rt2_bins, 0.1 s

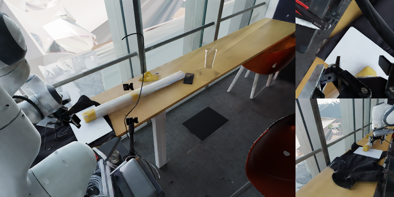R 465 -101 161, 1 -19 -98, 80 59 -11, 79. Camera -299 -121 863, 65 -39 -66, -57 -82 -7

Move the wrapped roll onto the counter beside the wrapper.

0 139 123 128 124 124 115 26
